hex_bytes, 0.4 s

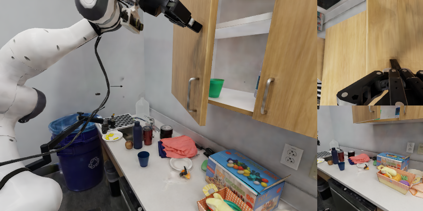R 106 -80 474, 86 50 -5, 6 0 100, 0. Camera 700, 0 30 95, 100 0 0

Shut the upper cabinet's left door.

6B7884A6E6B974D768FFF
